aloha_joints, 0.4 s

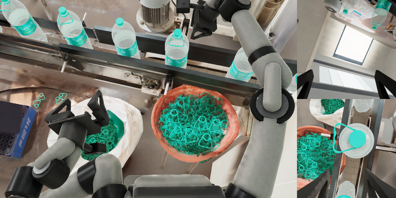R joints -103 23 -83 -48 44 20 -83, 545 -113 377, 1 36 -93, 99 -11 -3, 51. L joints 20 70 127 -140 36 -40 -92, 235 212 536, 94 -7 -34, -6 93 -37, 89. Camera -20 50 1138, 38 0 -92, -3 -100 -2
[0.353, 1.214, 2.216, -2.448, 0.636, -0.699, -1.608, 0.99, -1.802, 0.405, -1.453, -0.846, 0.761, 0.341, -1.443, 0.57]

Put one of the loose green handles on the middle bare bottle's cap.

[0.353, 1.214, 2.216, -2.448, 0.636, -0.699, -1.608, 0.99, -1.814, 0.436, -1.451, -0.864, 0.774, 0.321, -1.442, 0.58]
